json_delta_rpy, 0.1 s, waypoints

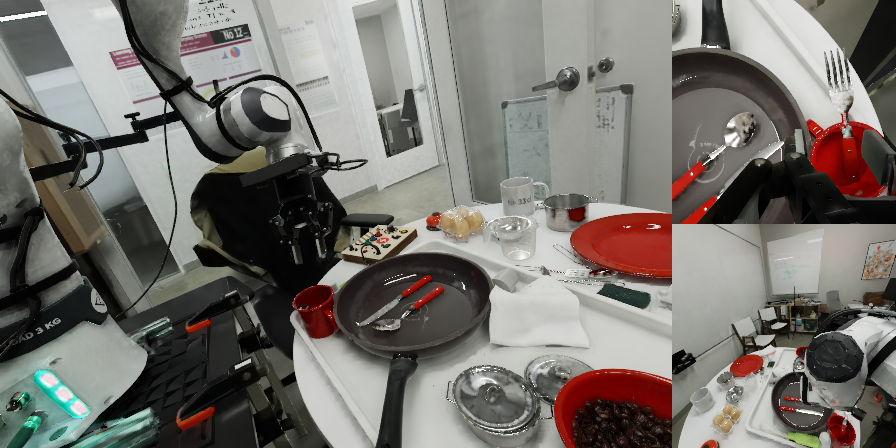R 364 99 187, -21 -43 -88, -82 57 -9, 46. Camera 241 -483 450, 30 89 -34, 87 -40 -28

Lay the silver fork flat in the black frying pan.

{"arm": {"position": {"x": -35.9, "y": 9.4, "z": -7.0}, "rotation": {"roll": -2.5, "pitch": 5.4, "yaw": 10.9}}}
